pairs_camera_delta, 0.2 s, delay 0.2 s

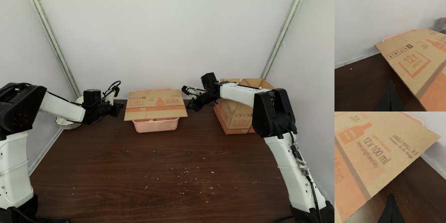R 118 -25 843, -58 32 75, 56 -52 65, 0. L -246 -32 819, 46 -20 87, 87 30 -39, 0. Camera 582, 0 -77 -64

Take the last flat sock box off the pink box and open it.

L: position x=+0 y=-4 z=-2 rotation rx=+0.6 ry=+0.2 rz=+0.0
